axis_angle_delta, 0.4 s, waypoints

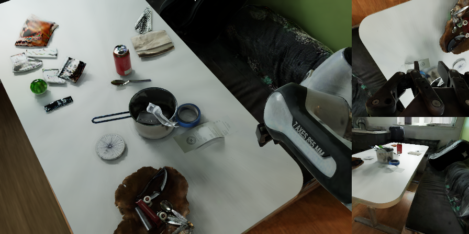R 400 -65 348, 16 20 -97, -13 97 18, 40. Camera -25 231 1106, 57 -8 -82, -15 -99 0

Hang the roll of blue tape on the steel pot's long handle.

position: 14.3 4.7 -8.3; rotation: 0.25 -0.21 0.94 29.8; gripper: 4.0
